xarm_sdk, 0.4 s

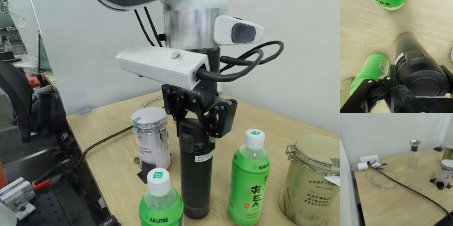R 362 -194 188, 1 1 -100, 0 100 1, 64. Camera 123 -399 404, 59 67 -45, 73 -68 -5
arm.set_servo_cartesian([362.5, -194.3, 188.3, 179.6, 0.6, 179.9])
arm.set_gripper_position(615)

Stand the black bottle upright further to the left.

arm.set_servo_cartesian([361.6, -194.3, 237.6, 179.5, 0.1, 180.0])
arm.set_gripper_position(232)
